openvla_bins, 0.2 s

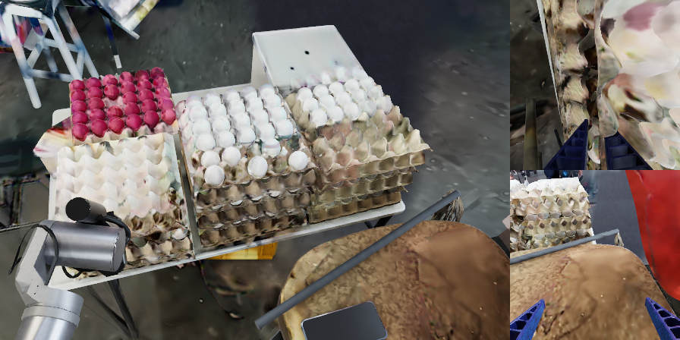R 521 311 658, -16 -59 79, 99 -6 15, 103. L -299 159 849, -16 17 97, -19 -97 14, 18. Camera 953, 6 -59 -80

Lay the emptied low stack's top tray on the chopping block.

128 128 128 128 128 128 255 128 126 116 127 128 128 0
